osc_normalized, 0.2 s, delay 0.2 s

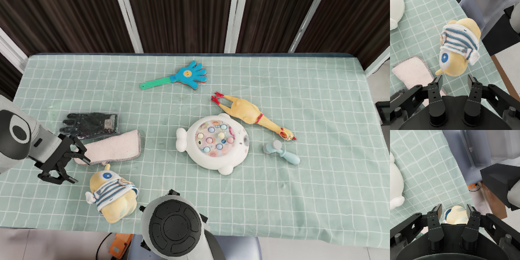R 261 87 184, 11 21 -97, -91 41 -1, 51. L 384 339 138, -18 -32 -93, -91 42 2, 51. Camera 210 -11 854, 40 2 -91, 5 -100 -1

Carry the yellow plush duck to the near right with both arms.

[0.015, 0.093, -0.212, 0.028, -0.009, -0.064, -0.20, 0.021, 0.039, -0.077, -0.047, 0.007, -0.059, -0.20]
